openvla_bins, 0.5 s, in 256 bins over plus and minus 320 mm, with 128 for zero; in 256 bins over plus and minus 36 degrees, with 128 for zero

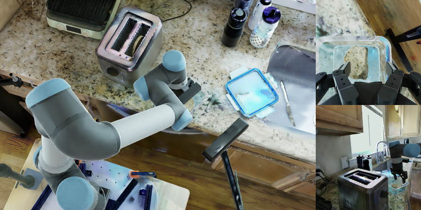R 90 -14 1511, 13 47 87, -75 63 -23, 67. Camera 1508, 0 -33 -94

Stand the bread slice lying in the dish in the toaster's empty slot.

132 126 136 125 133 128 200
